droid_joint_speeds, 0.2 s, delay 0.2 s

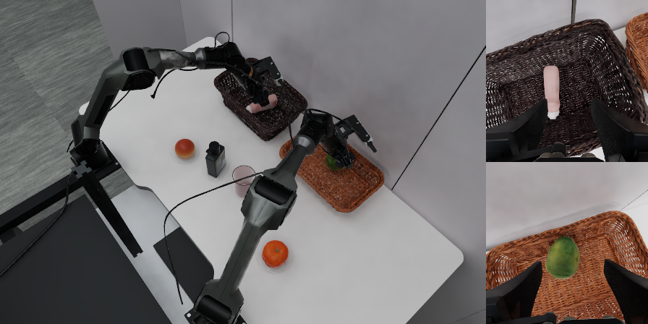R joints 20 135 -119 -25 55 47, 561 -184 124, 48 -15 -86, -27 -96 2, 82. L joints -19 127 -107 1 48 -2, 519 125 136, 42 -14 -90, -32 -95 0, 58. Camera -82 -496 1119, 34 40 -85, 76 -65 0

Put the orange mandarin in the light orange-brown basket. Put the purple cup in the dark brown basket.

[0.01, -0.36, 0.71, -0.11, -0.29, 0.18, 0.17, 0.00, 0.00, 0.00, 0.00, 0.00, 0.00, 0.42]
